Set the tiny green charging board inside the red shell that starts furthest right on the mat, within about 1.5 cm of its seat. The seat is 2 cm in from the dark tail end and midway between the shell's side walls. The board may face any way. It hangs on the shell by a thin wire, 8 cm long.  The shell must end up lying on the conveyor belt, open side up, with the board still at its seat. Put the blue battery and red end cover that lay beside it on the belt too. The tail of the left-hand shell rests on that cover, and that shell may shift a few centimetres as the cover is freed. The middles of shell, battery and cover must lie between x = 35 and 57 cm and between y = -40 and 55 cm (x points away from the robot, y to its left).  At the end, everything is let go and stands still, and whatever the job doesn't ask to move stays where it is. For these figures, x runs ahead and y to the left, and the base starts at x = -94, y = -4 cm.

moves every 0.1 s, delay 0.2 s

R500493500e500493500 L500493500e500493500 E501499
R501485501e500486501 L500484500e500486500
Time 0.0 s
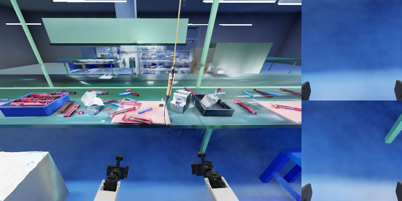C528 R584686367505560580599489502089e578659215 L445693366493561579599514497089e451659214 E500527

R501479501e500480501 L500478500e500480500
R500477501e500478501 L500477500e500478500
R500477500e500477500 L500477500e500477500
R500477500e501477500 L500476500e500477500
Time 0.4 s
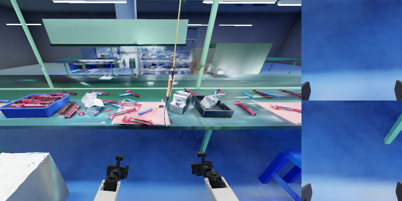C527 R584683365505560580599489502089e576657213 L445690365494562579599514497089e450657213 E500527

R500477501e500477501 L500476500e500477500
R500476501e500477501 L500477500e500477500
R500477500e500477501 L500477500e500477500
R501477500e500477500 L500476500e500477500
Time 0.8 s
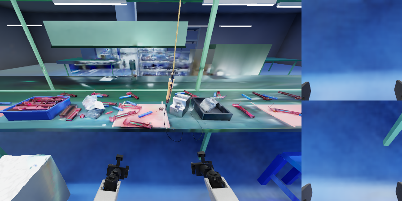C528 R583686365504560580599489502089e577659213 L444692364493562579599514498089e450659212 E500527

R501477501e500478501 L500476500e500478500
R500477501e500478501 L500477500e500478500
R500477501e500478501 L500478500e500478500
R500476500e501477500 L500478500e500477500
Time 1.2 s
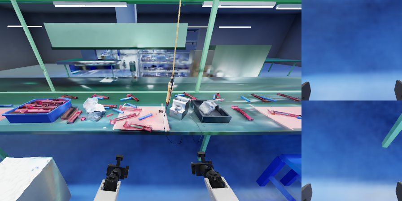C527 R585682370504560580599489503089e580656218 L447689368493562579599514498089e453656216 E500527

R500476500e500477500 L500477500e500477500
R501476501e500477501 L500477500e500477500
R501477501e500477501 L500477500e500477500
R500477501e500477501 L500477500e500477500
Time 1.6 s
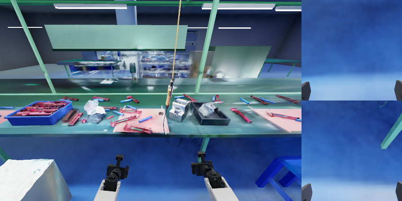C527 R585682366505560580599489502089e579655214 L446688365493562579599514497089e452655213 E500527

R500477500e500477500 L500476500e500477500
R500477501e500477501 L500477500e500478500
R500477501e501478501 L500477500e500478500
R500477500e501478501 L500477500e500478500
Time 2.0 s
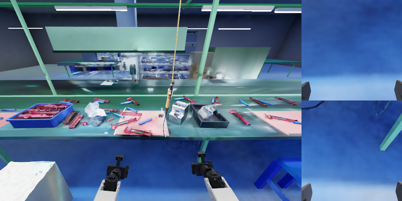C527 R582688363506560580599489501089e573661211 L443694363494562579599514496089e447661212 E500527

R501477500e500477500 L500478500e500477500
R500476501e500477501 L500478500e500477500
R500476501e500477501 L500477500e500477500
R501476501e500477501 L500477500e500477500
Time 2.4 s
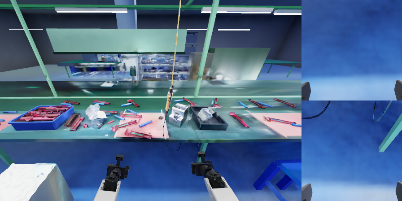C527 R583683367504560580599489503089e578657215 L445690365493562579599514498089e451657214 E500527

R501477500e500477500 L500477500e500477500
R500477500e500477500 L500477500e500477500
R500477501e500478501 L500478500e500478500
R500477501e500478501 L500478500e500478500
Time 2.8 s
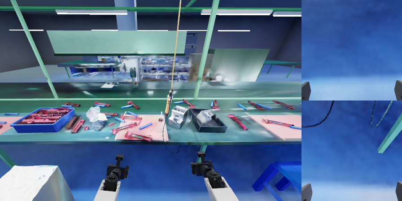C527 R585682369504560580599489503089e580656217 L446689366493562578599514498089e454656215 E500527

R500477501e501477501 L500478500e500478500
R500477500e500477500 L500477500e500477500
R501477500e500477500 L500477500e500477500
R501476501e500477501 L500477500e500477500
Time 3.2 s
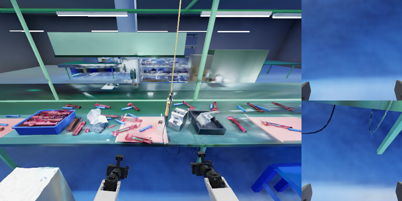C527 R584685367505560580599489502089e577659215 L445691366493562579599514497089e451659214 E500527

R500477501e500477501 L501477500e500477500
R500477500e500477500 L500478500e500477500
R500477500e500477500 L500477500e500478500
R500483501e500484501 L500483500e500484500
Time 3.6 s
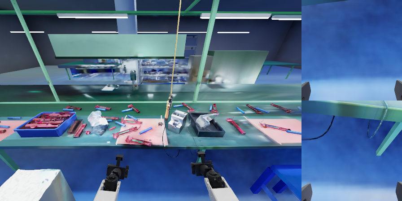C527 R585684366504560580599489503089e579658214 L446691364493562579599514498089e452658213 E500527

R500490501e500491501 L500490500e500491500
R501495501e501496501 L500496500e500496500
R501497501e500498500 Le500498500
R501497501e500498500 Le500498500
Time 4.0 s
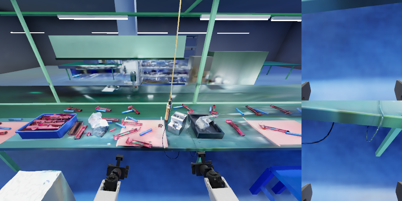C527 R585684367505560580599489502089e578658215 L446690366494562579599514497089e451658215 E500527

R499498500e500498500 Le500498500
R500498500
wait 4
R500493496 L501497492499504500460
R501488491502500500500 L502495484498508501460
R501479483504500500500 L501490470497514502460
R503475475504500500500 L501491457495519503473
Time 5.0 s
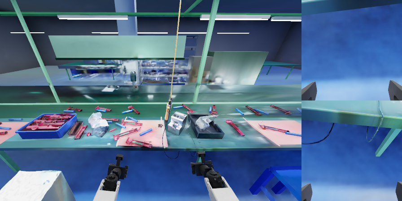C527 R585682366505560580599489502089e578658214 L447689366496562579599514493066e449657213 E500527

R504466467505500500500 L501486443493525504489
R504459462507500500500 L501483435492529505500
R504455458507500500500 L505479426491534505500e405454459
R503456456507500500500 L508476415490539505500e396441459
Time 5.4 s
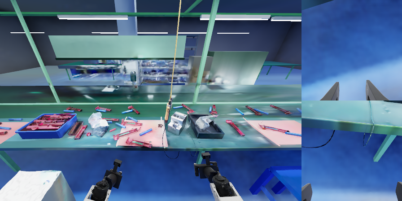C527 R586668356505552585599489500089e579657202 L448684350515567573593515467028e428652202 E500527

R503455456507500500500 L510474404488544505500e390427462
R504455456507499500500 L513470394487549506500e385413465
R503454456507499500500 L515467384486554506500e383400470
R503454456507500500500 L515465381486555507500e387394477
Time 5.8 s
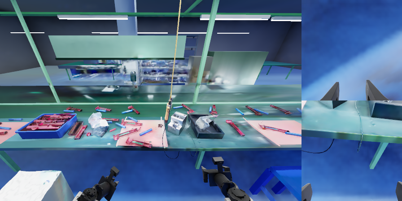C527 R587650339505544590599489499089e579654186 L450680334531572562580515442028e408641194 E500527

R501472473504500500500 L514469391486550506500e402402483
R501474475504500500500 L517468382485554506500e405394489
R502468471505500500500 L518466375484557506500e409388495
R501463467506500500500 L517466377484556506500e419392500
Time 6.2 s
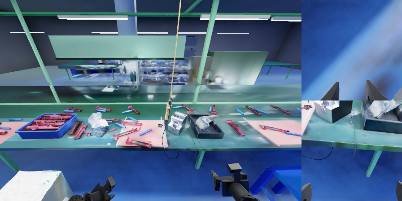C527 R589637328506537593599489498089e579649172 L451674316544577547560513421028e390626189 E500527

R500471471505499500500 L517468380484555506500e430399504
R500483481e503488479 L516472395486548505500e445416505
R501488486 L513477412488540505500e460434505
R500493493 L509485436491528503500e474454505
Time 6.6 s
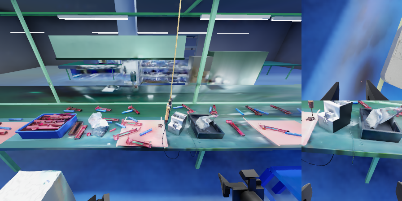C527 R589625317505530595599489498089e579645164 L453667294554582521528507404028e375608187 E500527

R501496498 L505493464495516502500e486474504
L501499488498505501500
hold
hold
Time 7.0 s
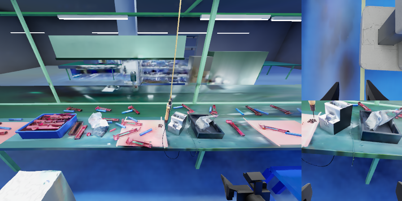C527 R589623315505529595599489498089e579644162 L456663277555584500502499400028e367596188 E500527

hold
B505499500
B510499499
B515498500
B518497500
B520496500
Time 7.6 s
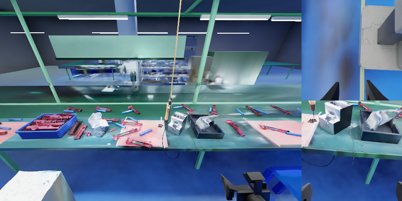C527 R589623316505530595599489498089e580644163 L456663279554584500502499400028e367596190 E500527

B520496500
B520496500
B520496500
B520496499
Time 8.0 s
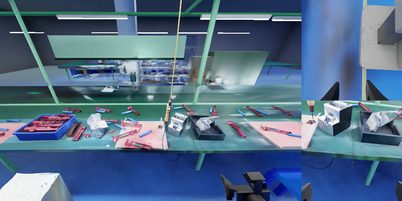C527 R591620320504530595599489499089e582641166 L458660282554584501503499400028e370592192 E500527

B520496500
B520496500
B520496500
B520496500
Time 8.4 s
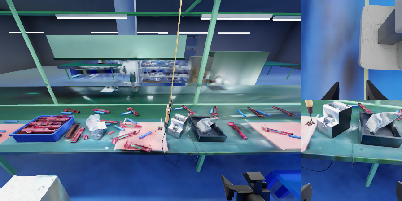C527 R590624317504530595599489499089e581646163 L456665278554584501503499400028e369597189 E500527

B520496500
B519496500
B519496500
B519496500
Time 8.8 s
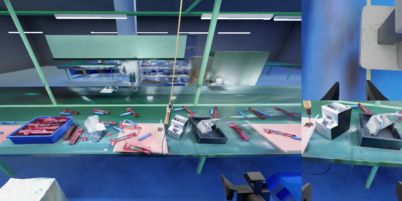C526 R588622318503530595599489500089e581643164 L455662278554584501504499400028e369595187 E500527

B520496500
B520496500
B520496500
B520496500
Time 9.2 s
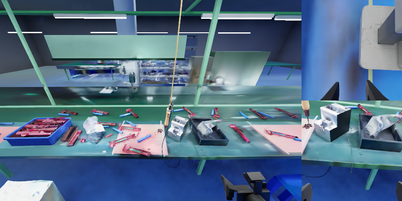C527 R589623316504530595599489499089e580644162 L456663278554584501503499400028e368595188 E500527

B520496500
B520496500
B520496500
B520496500
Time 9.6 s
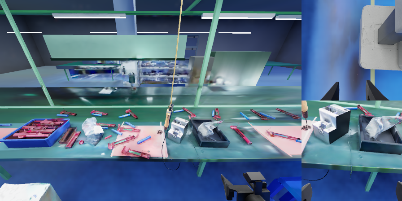C527 R589624315505530595599489498089e579645161 L455664277554584501503499400028e367596188 E500527

B520496500
B520496500
B520496500
B519496500
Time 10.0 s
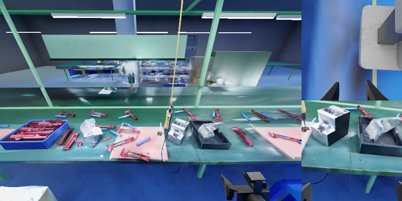C526 R590624319504530595599489499089e582645165 L457664281554584501503499400028e369596191 E500527

B519496500
B519496500
B520496500
B520496500
